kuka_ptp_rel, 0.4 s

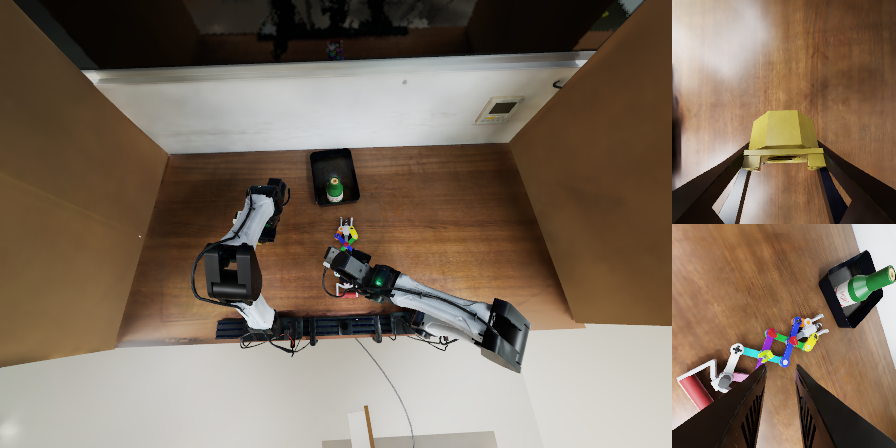R joints 60 74 45 -30 23 -12, 208 -9 133, 57 22 -79, 78 -45 43, 29. L joints -6 107 80 -71 -24 -97, 315 286 113, -10 43 -90, 99 0 -11, 61. Camera 28 26 910, 37 0 -93, -4 -100 -1

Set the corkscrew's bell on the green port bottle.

R: PTP_REL {A1 0.97, A2 -0.94, A3 -4.69, A4 10.30, A5 7.61, A6 3.67}
R: GRIP(29.4)
L: PTP_REL {A1 -2.41, A2 2.22, A3 6.47, A4 -3.74, A5 11.06, A6 -0.51}
L: GRIP(20.2)
